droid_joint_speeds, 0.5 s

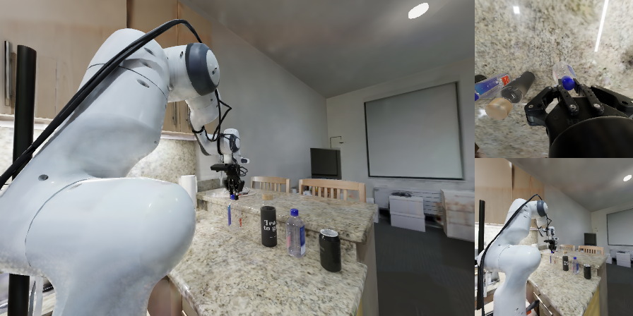R joints 34 17 -4 -102 1 122 31, 555 324 203, 1 1 -100, 0 100 1, 31. Camera -14 -266 387, 72 70 2, 70 -71 -4

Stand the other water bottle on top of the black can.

[0.00, 0.00, 0.00, 0.00, 0.00, 0.00, 0.00, 1.00]
